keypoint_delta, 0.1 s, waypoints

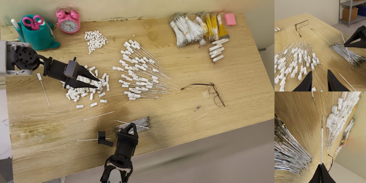R 157 718 71, 36 50 79, -3 -84 54, 1. L 10 633 199, 95 23 -21, -24 12 -96, 22. Camera 776, 23 94 27, 97 -24 0

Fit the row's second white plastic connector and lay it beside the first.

R501500499497497504498504499 L528504485500522521492531514
